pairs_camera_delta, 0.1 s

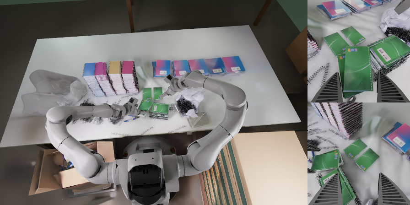R 89 -80 1304, -34 15 93, 66 -67 35, 95. L -95 51 1355, 44 -1 90, 80 47 -38, 94. Camera 1310, -1 -48 -88

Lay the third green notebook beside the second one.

R: position x=+0 y=+0 z=+0 rotation rx=+0.1 ry=+0.1 rz=-0.1 grip=+1 | L: position x=-1 y=+1 z=+2 rotation rx=+0.2 ry=-0.1 rz=+0.3 grip=+2
